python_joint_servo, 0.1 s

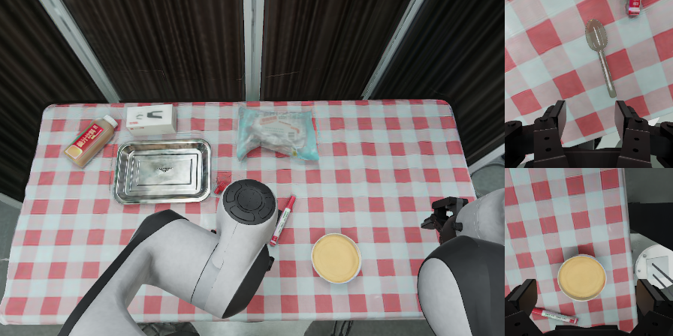R joints 1 -41 0 -154 1 113 46, 327 -241 297, -1 1 -100, -100 0 1, 85. L joints 7 -20 -41 -160 -19 136 -46, 290 81 130, -11 7 -99, -27 -96 -3, 43. Camera 201 36 882, 37 6 -93, 15 -99 0
right.servo_j([0.014, -0.716, 0.003, -2.691, 0.018, 1.969, 0.794])
right.gripper.move(0.085)
left.servo_j([0.123, -0.348, -0.710, -2.797, -0.328, 2.369, -0.802])
left.gripper.move(0.043)

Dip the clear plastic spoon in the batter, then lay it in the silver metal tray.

left.servo_j([0.208, -0.125, -0.791, -2.790, -0.305, 2.534, -1.047])
